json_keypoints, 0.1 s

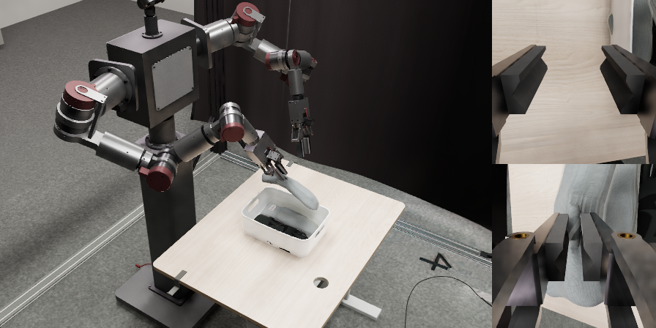R 452 36 229, 26 48 -83, 0 -86 -50, 9. L 430 238 199, 32 -23 -92, -1 -97 24, 43. Camera 1203 -1302 1317, -46 69 -56, 83 56 0
{"right": {"points": [420.8, -22.3, 329.1, 452.2, 48.2, 236.2, 452.2, 23.4, 221.8]}, "left": {"points": [392.0, 266.0, 308.8, 430.2, 207.3, 206.3, 430.7, 268.6, 190.9]}}

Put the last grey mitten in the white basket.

{"right": {"points": [421.6, -17.2, 306.6, 453.1, 46.2, 209.2, 453.1, 28.6, 199.8]}, "left": {"points": [392.1, 266.1, 308.8, 430.3, 207.1, 206.4, 430.8, 268.8, 190.8]}}
